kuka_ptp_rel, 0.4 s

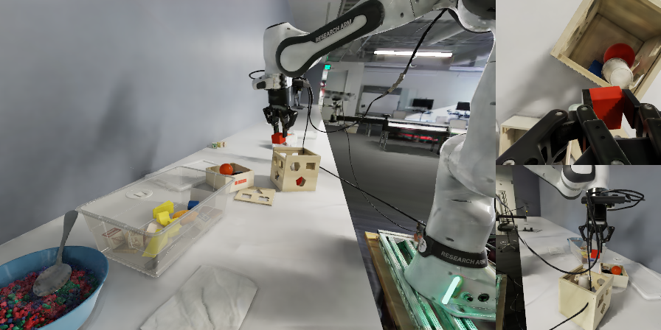R joints -10 -4 -12 -119 -20 114 -74, 467 -265 214, -11 -27 -96, -88 47 -3, 35. Camera 365 617 354, 23 -93 -30, -96 -26 8

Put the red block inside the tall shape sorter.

PTP_REL {A1 -2.97, A2 -1.18, A3 -4.59, A4 -5.02, A5 -3.38, A6 6.46, A7 -11.10}
GRIP(0.3)
